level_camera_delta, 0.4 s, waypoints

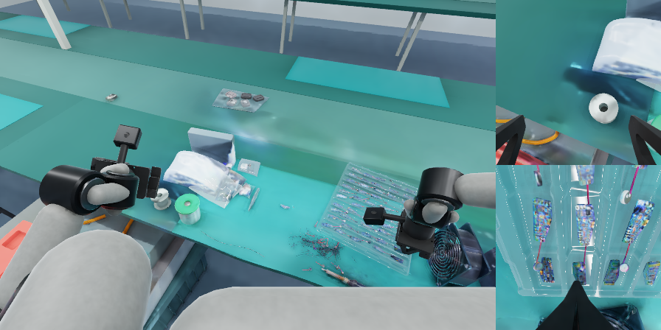R 395 580 273, 15 98 -10, 52 1 85, 0. L -267 433 390, -14 66 73, 97 23 -2, 89. Base. Camera 599, 0 71 70, 100 0 0

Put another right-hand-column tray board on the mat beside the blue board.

R501504505501501500500 L500500500500500500500 B500500500
